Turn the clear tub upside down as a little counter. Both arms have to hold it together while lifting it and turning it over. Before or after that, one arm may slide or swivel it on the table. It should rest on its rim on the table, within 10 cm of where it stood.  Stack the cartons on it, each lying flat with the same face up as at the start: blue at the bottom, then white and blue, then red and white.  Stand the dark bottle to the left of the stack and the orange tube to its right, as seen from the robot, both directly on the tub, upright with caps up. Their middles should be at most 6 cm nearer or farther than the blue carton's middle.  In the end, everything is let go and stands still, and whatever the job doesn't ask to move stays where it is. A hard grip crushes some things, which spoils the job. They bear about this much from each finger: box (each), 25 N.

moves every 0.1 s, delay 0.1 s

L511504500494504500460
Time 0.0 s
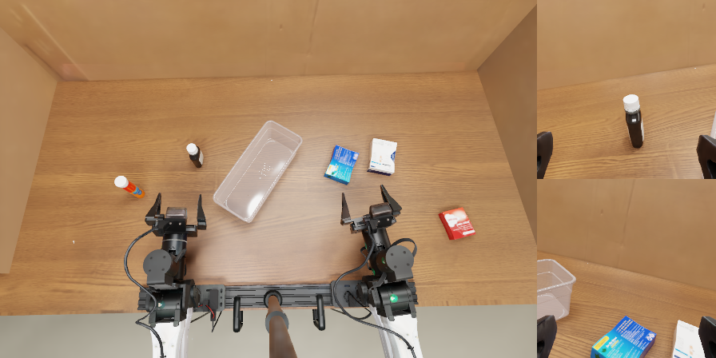C572 R559678299482502598597483518095 L444680296498509600599516501095

L522507500488508500460
L530506499484511501469
L530495499487510501487
L530492499487509501494
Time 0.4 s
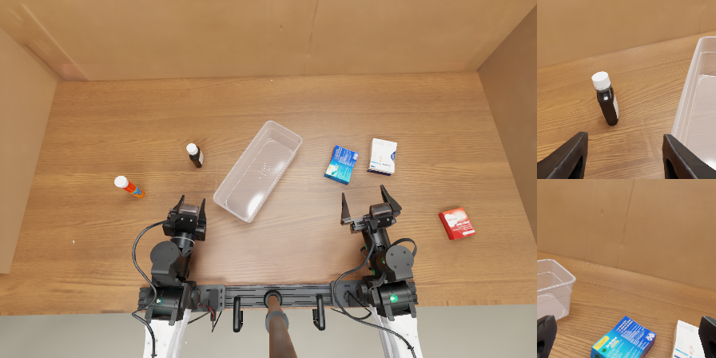C572 R559678299482502598597483518095 L452687295510526596598516485046

L530494499486508500500
L531495499486507500500
L532495499486507499500
L534495499486506499500
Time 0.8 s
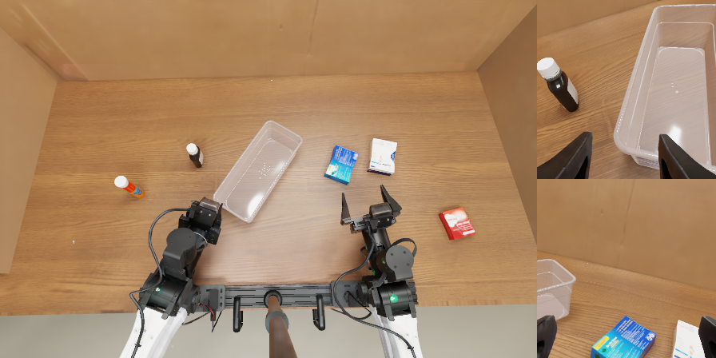C572 R559678299482502598597483518095 L465690293523546586593514467043

L535495499486506499500
L535494500487505499500
L532494501489504498500
L528492501491503498500
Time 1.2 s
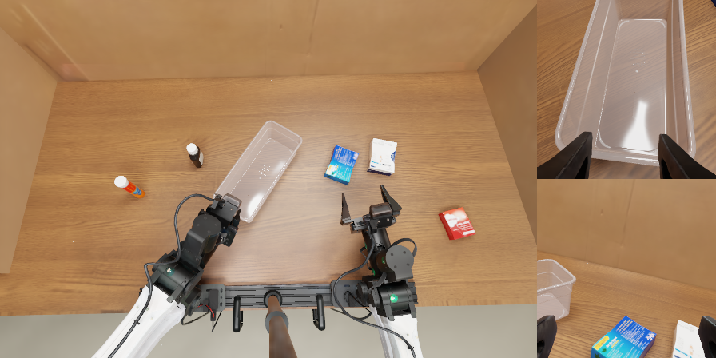C572 R559678299482502598597483518095 L477693291531563572589509455043

L517490502495501497500
L515489503497500497500
L516491502497501497500
L518490501497502497500
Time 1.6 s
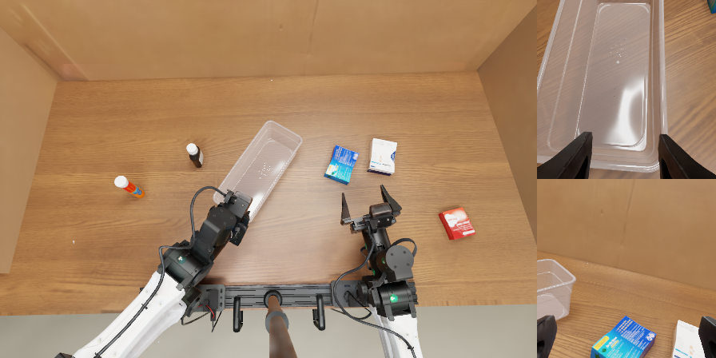C572 R559678299482502598597483518095 L482694290532570564587505451043

L515491501497502498500
L514490501497502497500
L514489502498502497500
L515490502498502497500
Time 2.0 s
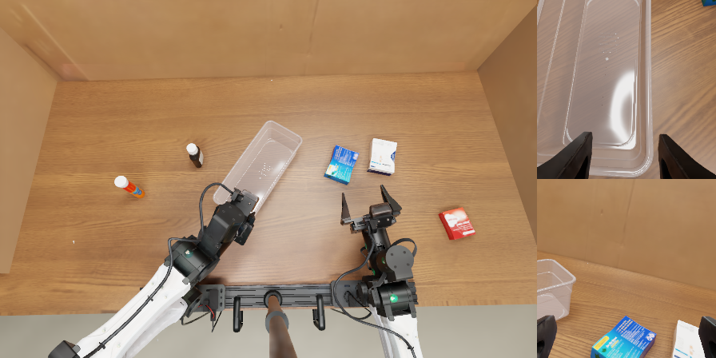C572 R559678299482502598597483518095 L486695290532574559586503449043

L515490501498502497500
L512490502498501497500
L510489502500501497500
L508489503501500497500
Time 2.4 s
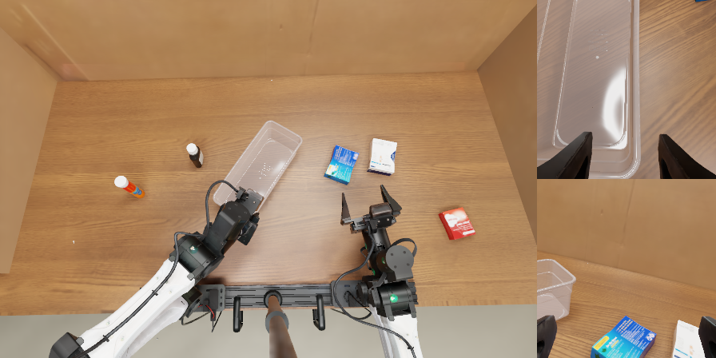C572 R559678299482502598597483518095 L488696290533576556585502448043

L507489503501500497500
L506489503501500497500
L506489503501500497500
L504491502
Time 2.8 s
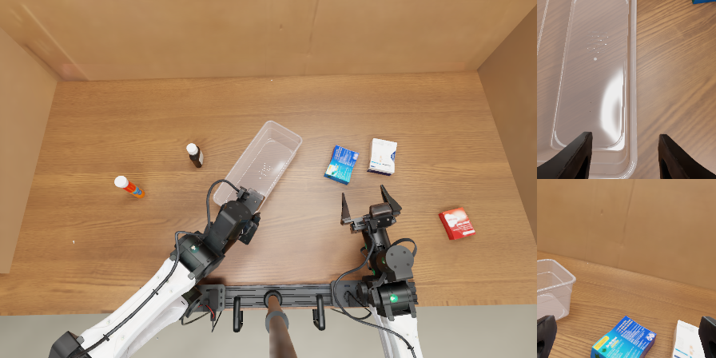C572 R559678299482502598597483518095 L489695290534575557585501448043

L502496501
L501498500
hold
hold
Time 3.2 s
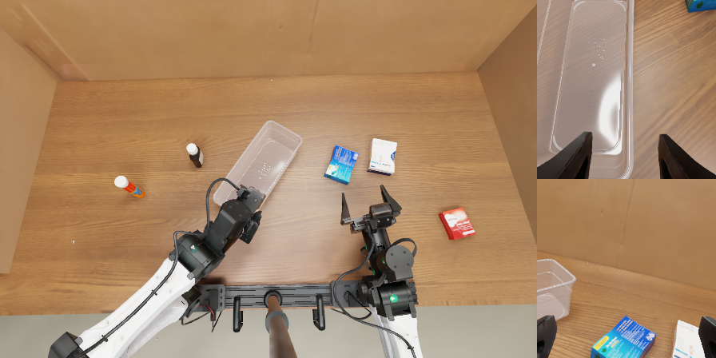C572 R559678299482502598597483518095 L490693290535574557585500448043

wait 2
L499512506499498501500
L498525512498496502500
L501531516498497502500
L500536514497497503500
L500534512497498503500
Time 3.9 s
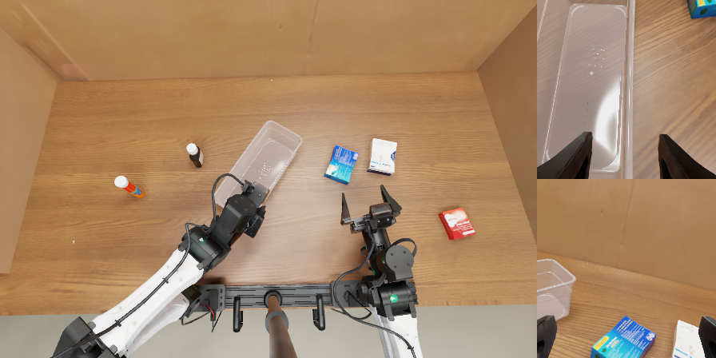C572 R559678299482502598597483518095 L493697295535574558586499449043

L500530510498499503500
L498526507498499503500
L498522504498500502500
L499518503
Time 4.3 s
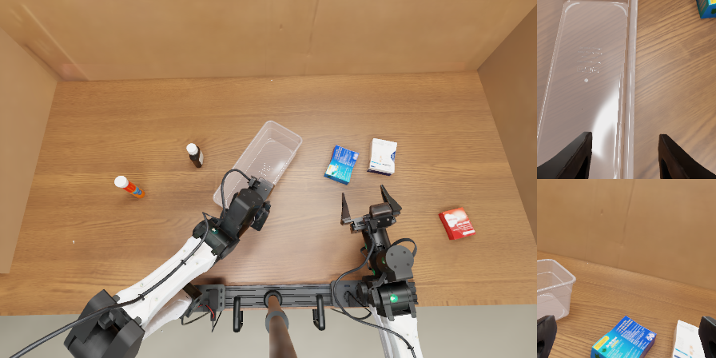C572 R559678299482502598597483518095 L496703300534574558586499450043

L499516502499501502500
L499514502
L500511502
L501510503501501501500
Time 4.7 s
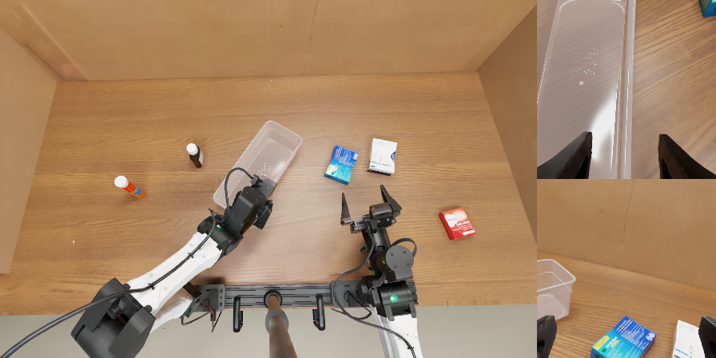C572 R559678299482502598597483518095 L497706301534575557586499449043

L502508504
L500507502
L497508499
L497505499
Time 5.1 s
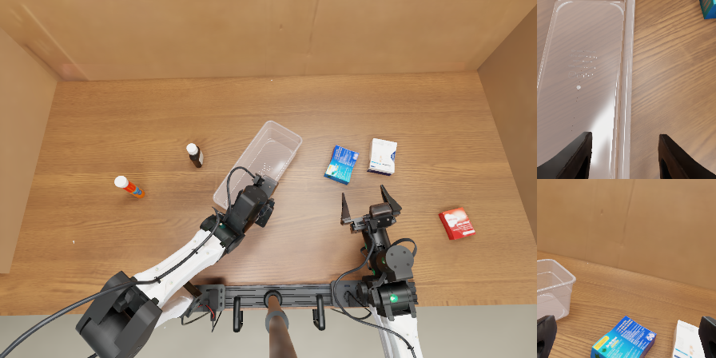C572 R559678299482502598597483518095 L498707302535574557586499449043

L497505499
L497505499
L497505499
L496506499
L496506498
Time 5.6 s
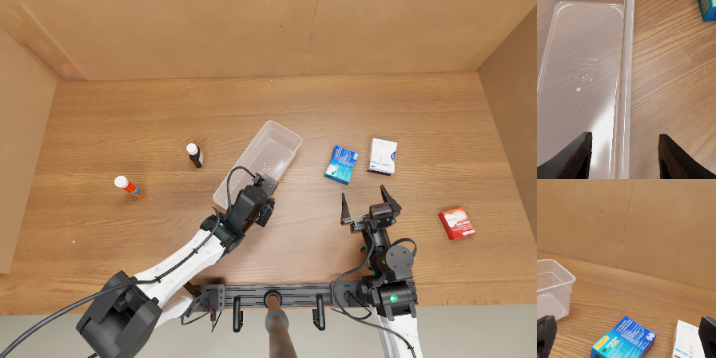C572 R559678299482502598597483518095 L499706303535573558586499449043

L497506497
L498504498
L499503499
hold
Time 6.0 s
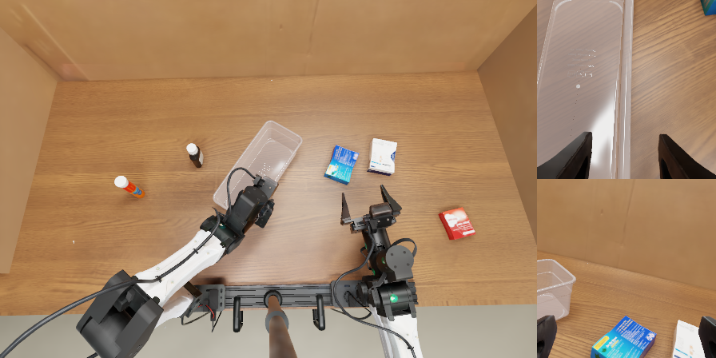C572 R559678299482502598597483518095 L498708302535574557586500448043

hold
hold
hold
R494499501496494497494 L500499500500500500494
R488499502492487494494 L500499500500501500494
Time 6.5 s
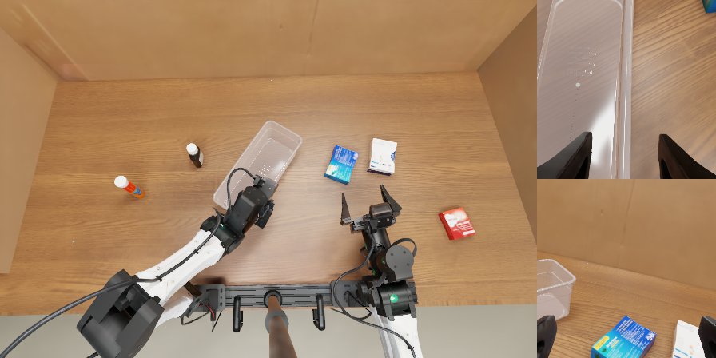C572 R559678299481503598597483519094 L498708302535574557586500448041

R483496503490481492488 L500499500500501500488
R478484502493476492488 L500499500500500500488
R475481501495473492488 L499499500500500500488
R475483501496471492488 L499499500500500500488
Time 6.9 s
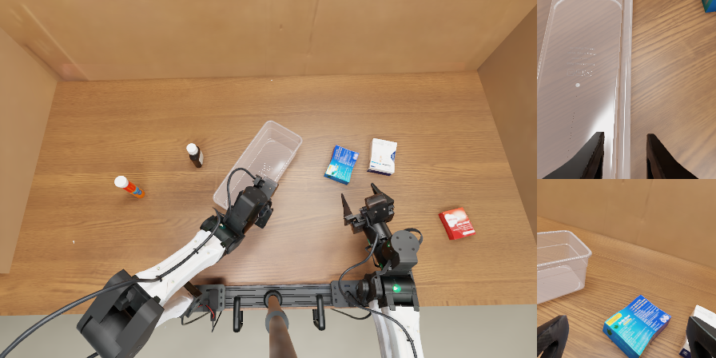C572 R557683301469521593592482535078 L498708302535574557585500448025

R477484502497471492488 L498502497500503500488
R479483503497470493488 L496505495500507500490
R481483504499470493488 L492505490500513500493
R483483506501470493488 L491500487500518499495
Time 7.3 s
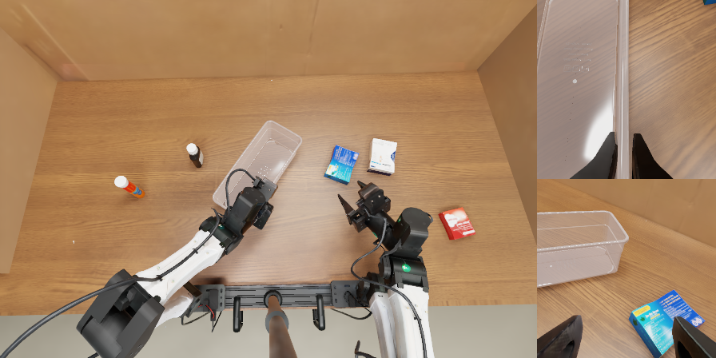C572 R552685302449537578580485559059 L497709301536575555583500445009

R484483508502470493488 L491500483500522499495
R486483510503470493490 L494500481499525499495
R489483512505471494495 L495500479499527499504
R491485514506471494500 L497499479499529498500
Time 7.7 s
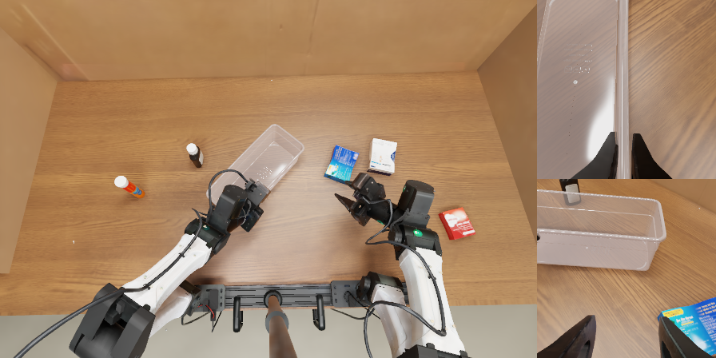C572 R548688302432549554560495580043 L492709299545575549573501432009

R493485516507472494500 L498499478499530498500
R494487518508472495500 L499499479499530497500
R494489519509472495500 L500498482500530497500
R494491519508472496500 L500497484500529496500
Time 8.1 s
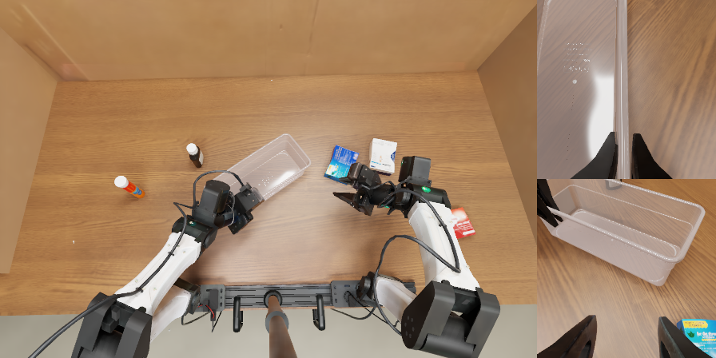C572 R547689305422556529537503593042 L488709295555575536554501416009

R495490517511479497500 L504497488500522496500
R497492517511481498500 L504497489500520496500
R497493514507482498500 L503497490499519496500
R497496515505482497500 L502497491499518497500
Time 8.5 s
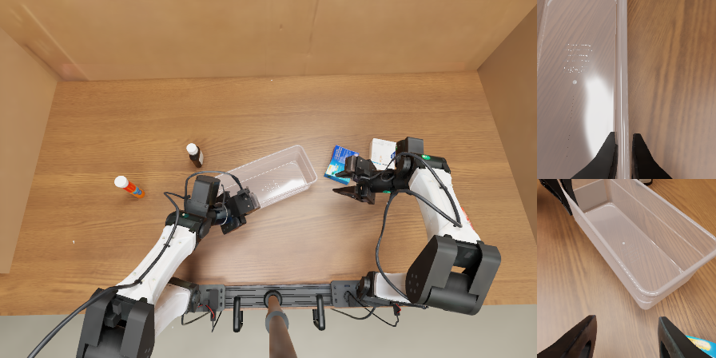C572 R545689307419557511517504599042 L486709292561575524536501407009

R498498515505481497500 L502497492499519497500
R499499515504481497500 L501498492499519497500
R500500515504482497500 L500498494500518496500
R500500512506487498500 L502498495500513497500
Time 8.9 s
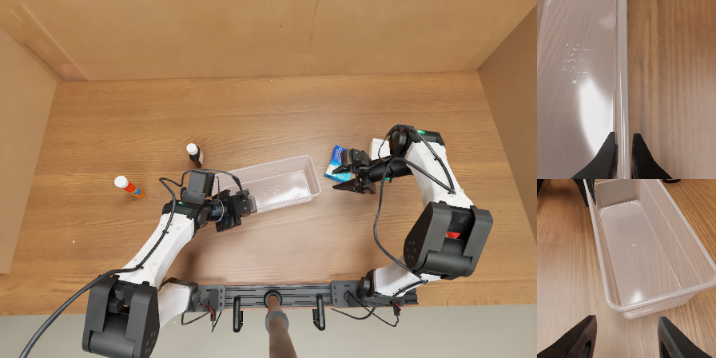C572 R545689309419559494499510600042 L485709290565575513519500402009

R500499510507492499500 L503498496500508497500
R500497508506495499500 L504498497499504497500
R499496507505497500500 L504497498498502497500
R499496507504498500500 L503497499498501497500
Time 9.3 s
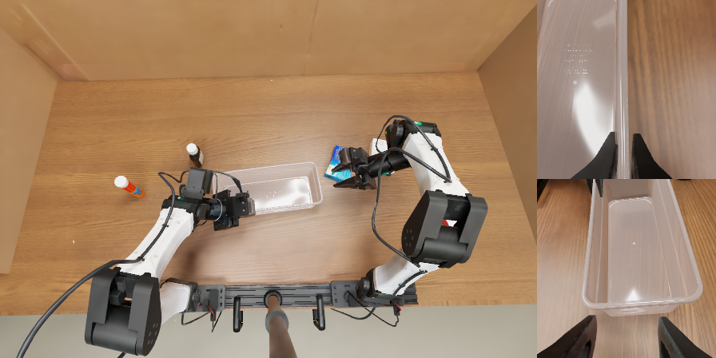C572 R545690310421561489491507599042 L485709290566575508511501401009

R498496506503498501500 L503497499497501498500
R498497505 L503497499498500498500
R499498503 L502498499
R499498502 L502499499
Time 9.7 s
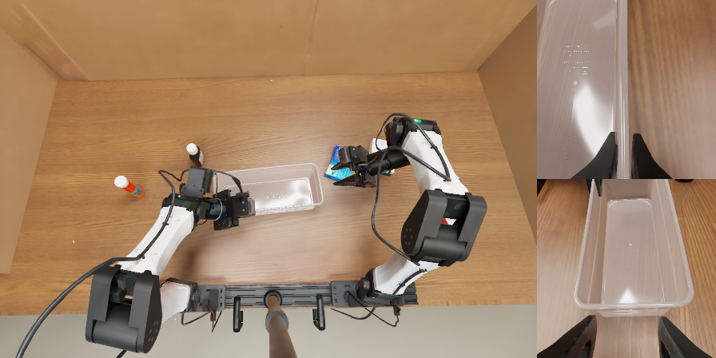C572 R545690312421561489490505599042 L485709290566574507510500401009

R499498501 L502499499
L502499499
hold
hold
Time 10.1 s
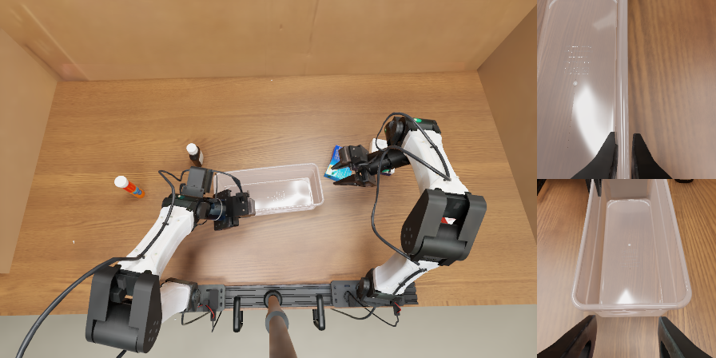C572 R545689312421561489489504599042 L485709289567574507510500401009

hold
hold
hold
L499500499499500500534
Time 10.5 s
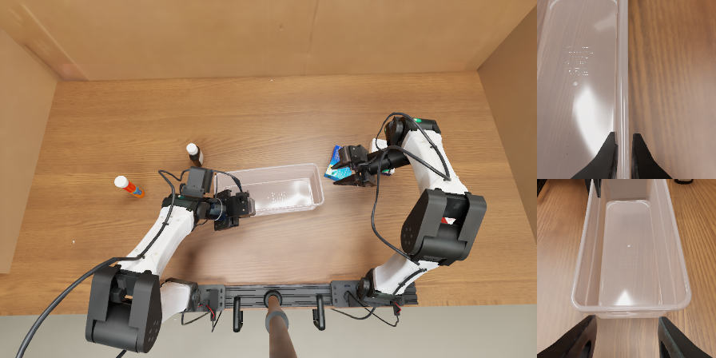C572 R545689312421560489489504599042 L485709289567574506510499401009

L499500499499500500534
L499501501501500501518
L498501502
L498502501
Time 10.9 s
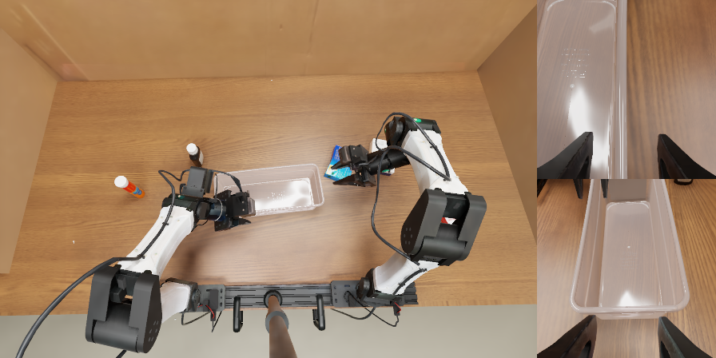C572 R545689312421560489490504599042 L486708289568573505511497401042

L498502501
L498502501
L498502501
L498486501
L499471501
L500459505503501500500
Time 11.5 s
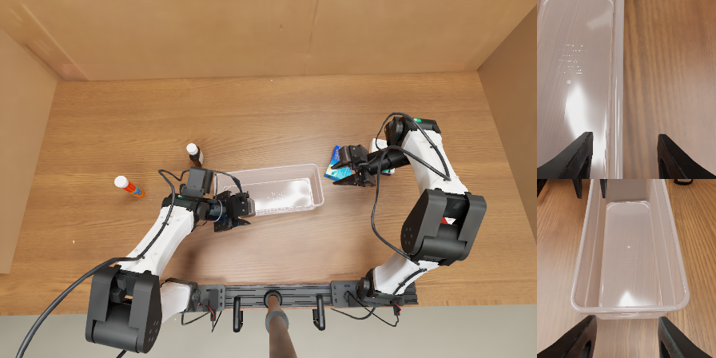C572 R545689312421560489490504599042 L485708287567574503511494401042

L493453516507500497500
L483456518507500496500
L479461518507501495500
L475467520508503493500
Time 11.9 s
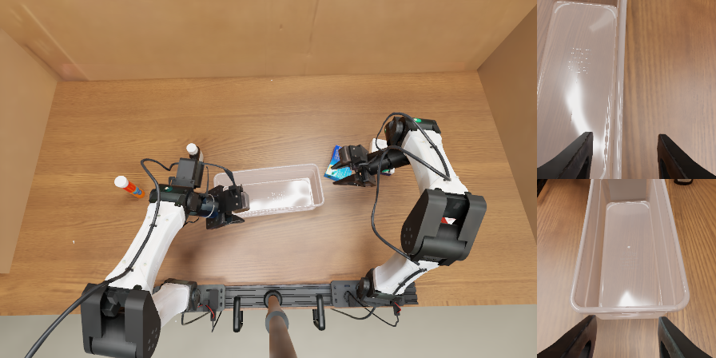C572 R545689312421560489490504599042 L481697288567575503514492401042

L471473520508503492500
L470480520508504491500
L468485521509504491500
L466490522510504491500
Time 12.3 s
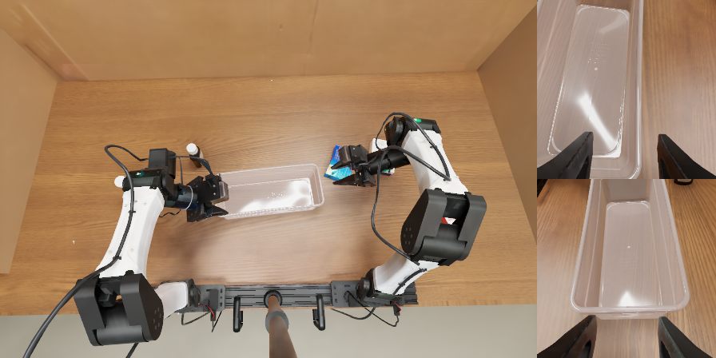C572 R545689312421560489490504599042 L470691292571571504515490402042

L467493521510504491500
R499515501 L471504520511504492500
R498530502501499500500 L475513519511504493500
R497541500 L478518517509503494500
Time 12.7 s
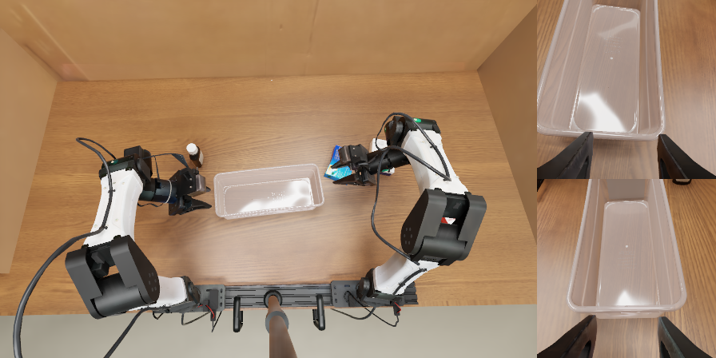C572 R545690314421561491489501599042 L459692297576565505514490402042

R494548492495499500500 L486524515509502495500
R493549490495499500500 L494530513509502497500
R492545489495500500500 L500532507506501497500
R488537487494501500500 L512532501501501496500
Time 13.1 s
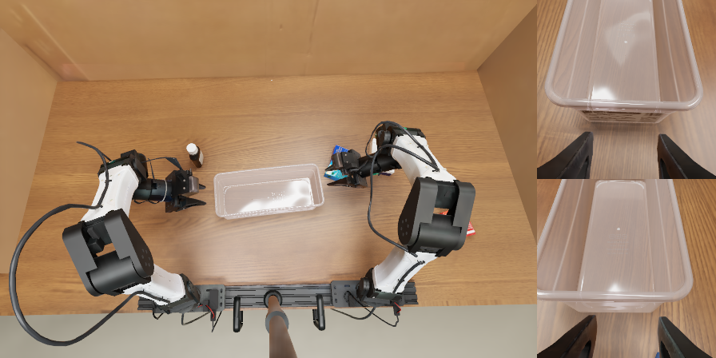C572 R543704315421561491487498599042 L454702301578563508512497401042

R484528487494501501500 L518527501500500497500
R482521487493501501500 L522522501499500496500
R486517488493502501500 L520515500497499496500
R486509487493501504500 L519504499497498492500
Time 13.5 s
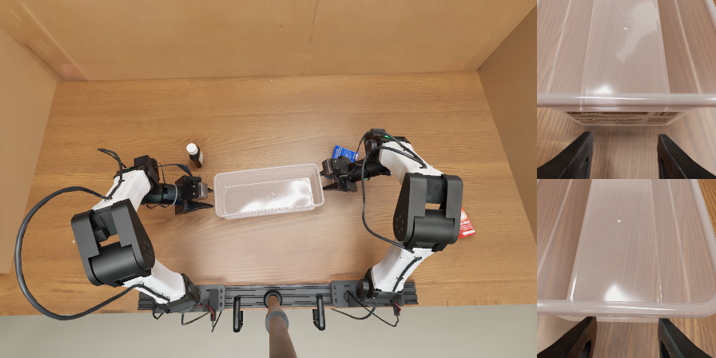C572 R538711314422562491486498599042 L458712301578563508510500401042

R484501486493501508500 L519494499498498489500
R480496486494500510500 L521488500499499487500
R475492484493499513500 L525484501500500484500
R476492484494499513500 L524484502501500485500
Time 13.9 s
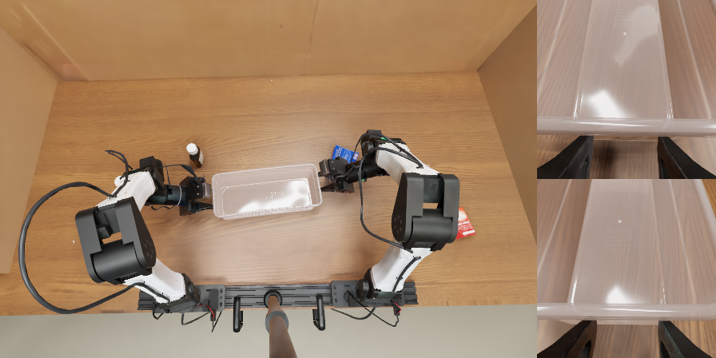C572 R537712314421561490487499599042 L460713301578562508512498401042

R476492485494499513500 L524484501502500485500
R476493485494499513500 L524484501502500485500
R476493485494499513500 L524484501501501485500
R476492485494499513500 L524484501501501485500
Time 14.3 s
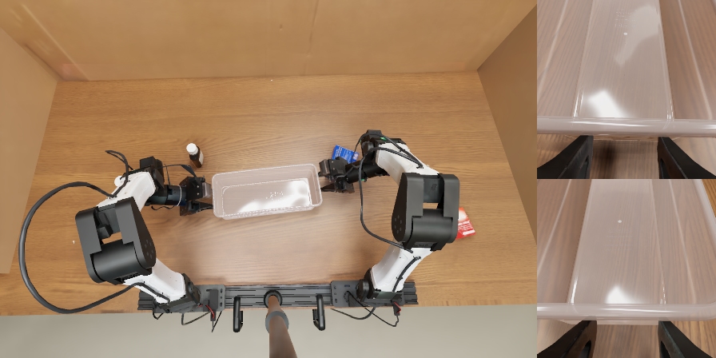C572 R537712314421561490487499599042 L460714301578561508512498401042

R476492485494499513500 L523484501501501485500
R476492485494499513500 L523484501501501485500
R476492485494499513500 L523484501501501485500
R478482479493500515500 L524478497499501484500
R480472474492500516500 L524471492497500483500
R483465467489502518500 L524465487493500481500
R485459467488503519500 L523459486493499480500
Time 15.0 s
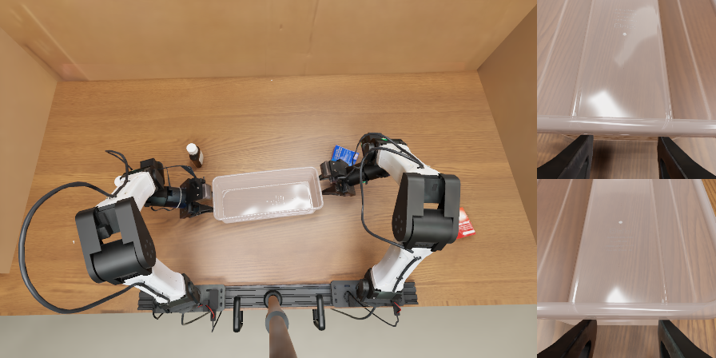C572 R537711310421560486488506599042 L461713298580560503512490401042

R486459466485506520500 L522457486492498480500
R487463467484508520500 L520458488492497480500
R488470467481509518500 L519463488490495481500
R489475469480510517500 L518469489488494482500
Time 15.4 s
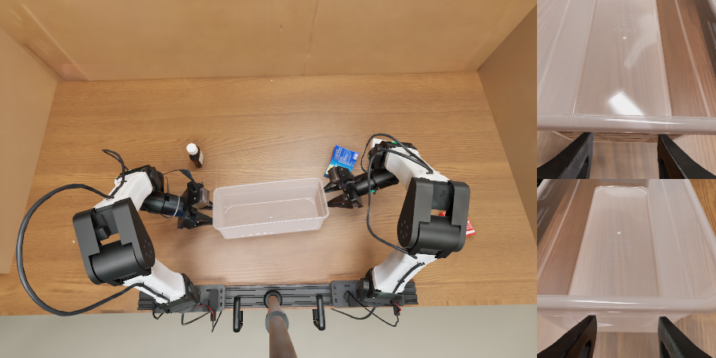C572 R540703297416549477490528595042 L463705286585552489508466407042

R490480470478510515500 L517475488486493482500
R491484470477511514500 L516480486482491483500
R491488470476511513500 L516485484479490483500
R492492471475512512500 L515488484478489483500
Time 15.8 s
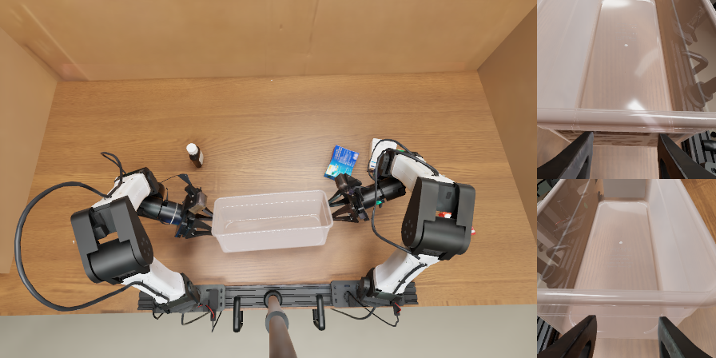C572 R541700288412539472493547588042 L464702278588543481506449414042

R492495472474512511500 L514489485478487484500
R493496472473512510500 L513490487477486484500
R493496473473513510500 L512489489477485485500
R494496474472514509500 L512490490476484486500
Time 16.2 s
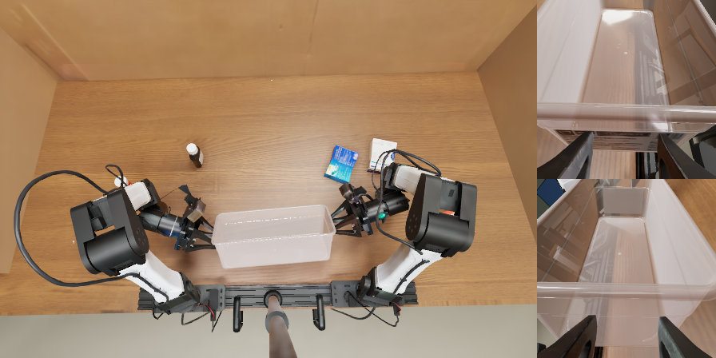C572 R542700278408526471496568573042 L465701269593528475503429430042

R494495476472514509500 L511489492476483488500
R494494477472514508500 L510489493475482489500
R494493479471514507500 L510488495474482490500
R494492481471513506500 L510488497472482491500
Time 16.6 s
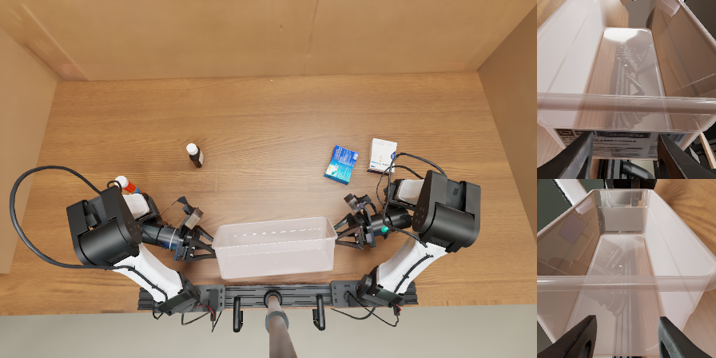C572 R543700271404513477498584555042 L466700263597515479502415447042

R494491484470513505500 L510487500471482492500
R493490485469512505500 L509487503470482493500
R493490486468511505500 L508487507470481494500
R493491487468509504500 L508488510469481494500
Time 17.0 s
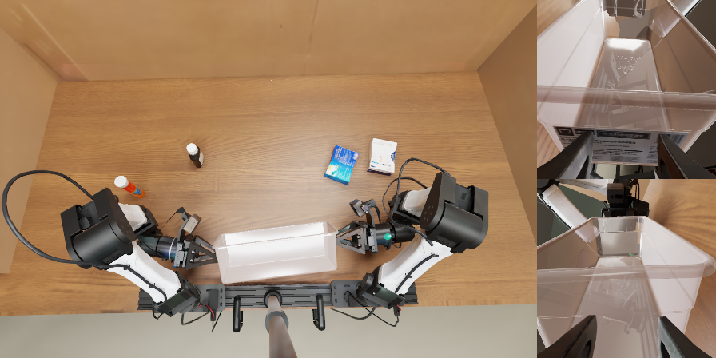C572 R544698270401505491502594533042 L467698259599506487502405470042

R493492488468507503500 L508490513468482495500
R492492490467506503500 L508491514468484495500
R491494492467505502500 L508493515467485496500
R490495492467504501500 L507495514467487496500
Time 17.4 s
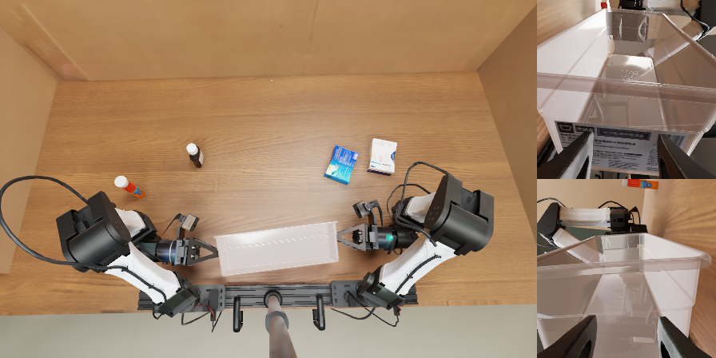C572 R544697272400503503503600506042 L468696262600503500503400496042

R490497492467502500500 L507497514467489497500
R490500491468501499500 L507499513467491498500
R490503493468500498500 L507501512468494500500
R490504494467499498500 L507502511469496501500
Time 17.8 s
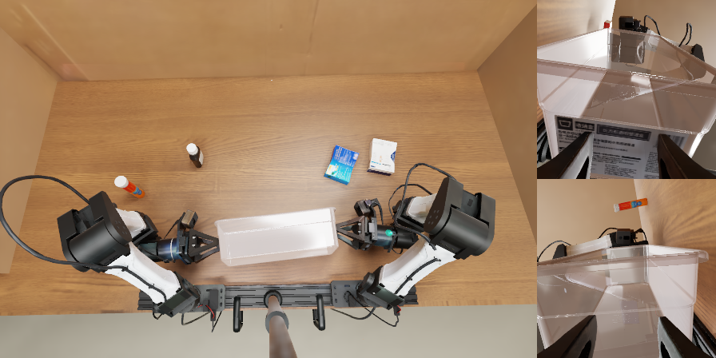C572 R544698277401505513502598478042 L468696268599502513499404527042

R489504495466498498500 L506503511469498501500
R489505496465497497500 L506504511469500501500
R489505497465496497500 L506504513469500501500
R489505498463496497500 L506503514468500501500
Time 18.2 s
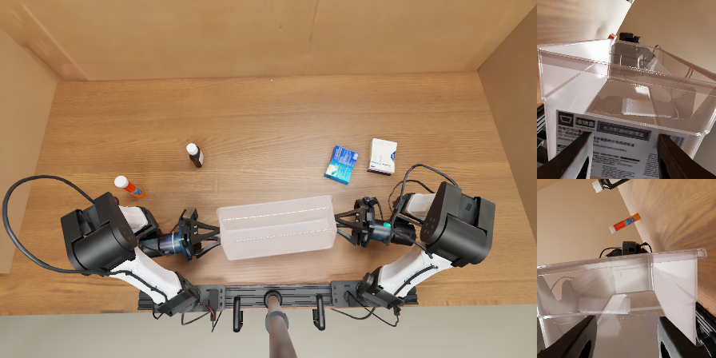C572 R544699283402511519501589454042 L468698274598508518497414552042

R488505500462497497500 L506502515467500501500
R488504502461498497500 L506502516467500501500
R487503504461499497500 L507501517466500500500
R486502506461500497500 L507501517465500500500
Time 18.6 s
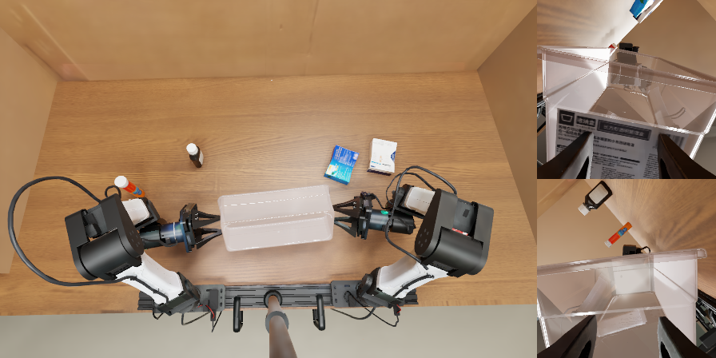C572 R544701289403519517502573432042 L468699281597514520495431572042

R485501508461501495500 L507502518465500501500
R484500509462502495500 L507502518465500502500
R482501509463502493500 L508502520465501504500
R480502509463503492500 L508503520465501505500
